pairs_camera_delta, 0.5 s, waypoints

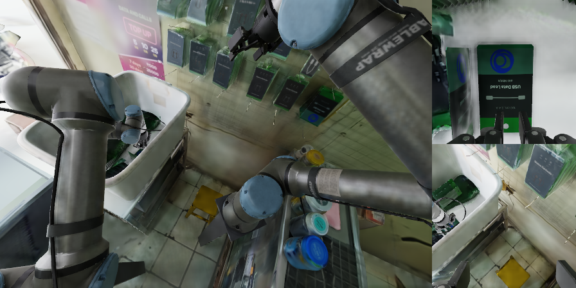R 85 -272 503, -36 13 92, 90 -21 38, 88. L -464 18 1032, -18 58 79, 42 -69 60, 19. Camera 663, 19 -58 -80

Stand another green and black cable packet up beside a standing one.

R: rotation rx=-0.1 ry=-0.2 rz=+0.4 | L: position x=+0 y=+8 z=+33 rotation rx=-0.2 ry=+0.1 rz=-0.1 grip=+1
